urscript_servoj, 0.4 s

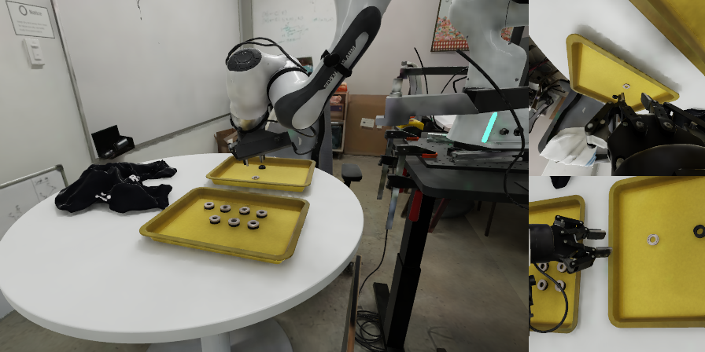R joints 59 63 -42 -101 4 141 90, 614 105 91, 11 -58 -81, 88 43 -19, 39. Camera 403 872 342, 21 -91 -36, -97 -22 -1
servoj([1.0228, 1.1003, -0.7264, -1.7552, 0.0638, 2.4692, 1.5665])
rq_move(138)

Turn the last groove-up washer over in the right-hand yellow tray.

servoj([0.9657, 1.2585, -0.7783, -1.5596, 0.1271, 2.2585, 1.8011])
rq_move(140)
